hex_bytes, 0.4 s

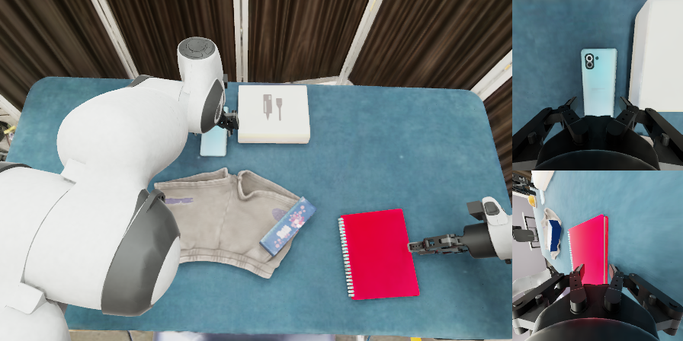R 421 817 131, -71 71 -2, 71 71 1, 51. L -101 824 450, 0 100 -1, 100 0 -1, 85. Camera 857, 2 93 38, 100 -2 0

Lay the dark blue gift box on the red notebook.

7F98017FB80080080066D800800800800800800004
